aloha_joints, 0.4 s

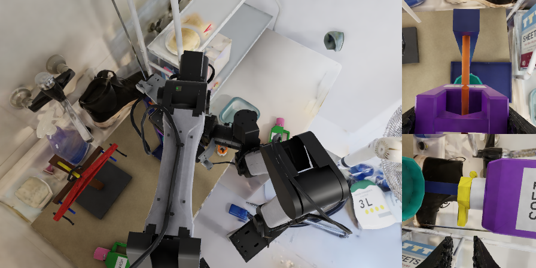R joints -17 93 17 62 -51 -102, 353 -120 296, 81 56 -17, 13 11 99, 19. L joints -41 109 109 -72 -25 -52, 368 -71 392, 49 14 -86, 27 -96 -1, 56. Camera 71 30 987, 32 -23 -92, -58 -81 0
[-0.720, 1.902, 1.896, -1.251, -0.440, -0.916, 0.59, -0.293, 1.627, 0.305, 1.075, -0.885, -1.772, 0.21]

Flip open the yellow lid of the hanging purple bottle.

[-0.719, 1.896, 1.882, -1.239, -0.439, -0.912, 0.16, -0.211, 1.731, 0.356, 1.156, -0.808, -1.728, 0.20]
